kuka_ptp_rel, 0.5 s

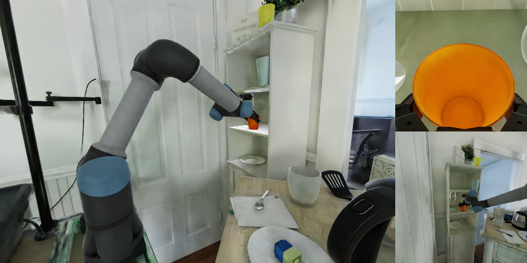R joints -173 -58 86 -167 -102 10, 801 185 305, 75 -11 -65, -14 -99 0, 70. Camera 7 -458 434, 51 84 -18, 85 -53 -4

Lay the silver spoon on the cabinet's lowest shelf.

PTP_REL {A1 0.47, A2 -2.92, A3 3.11, A4 -0.08, A5 -0.35, A6 0.31}
GRIP(85.0)
